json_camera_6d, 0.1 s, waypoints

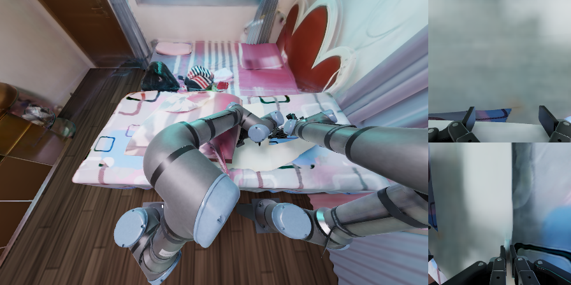R 382 -37 814, -64 30 71, 77 34 54, 9. L 115 -26 788, -57 28 78, -17 88 -44, 88. Camera 759, 2 -44 -90
{"right": {"position": [0.382, -0.037, 0.814], "rotation": [0.078, -0.892, 0.446, 0.768, 0.339, 0.543], "gripper": 0.009}, "left": {"position": [0.115, -0.026, 0.788], "rotation": [0.807, 0.379, 0.452, -0.170, 0.884, -0.436], "gripper": 0.088}}

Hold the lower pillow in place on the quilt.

{"right": {"position": [0.461, -0.053, 0.776], "rotation": [0.079, -0.893, 0.443, 0.857, 0.288, 0.428], "gripper": 0.000}, "left": {"position": [0.115, -0.026, 0.789], "rotation": [0.806, 0.381, 0.453, -0.170, 0.882, -0.439], "gripper": 0.088}}
